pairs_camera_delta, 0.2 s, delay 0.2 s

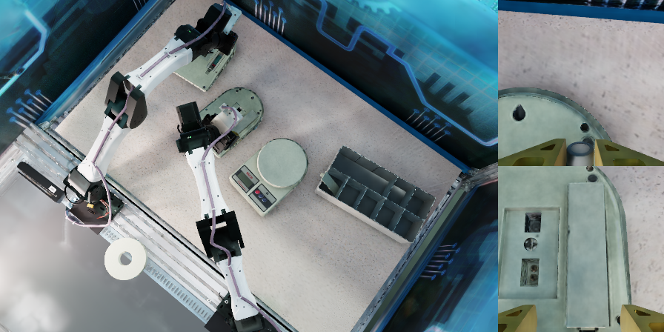R -62 -111 1252, 47 -25 85, 67 73 -16, 40. L -64 -413 1323, 34 -34 88, 84 53 -12, 13. Camera 1281, 0 -22 -98

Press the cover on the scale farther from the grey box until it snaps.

R: position x=+2 y=-1 z=-9 rotation rx=-4.3 ry=-3.4 rz=+0.3 grip=+1 | L: position x=-4 y=+10 z=+28 rotation rx=-2.8 ry=-2.3 rz=+0.5 grip=-13
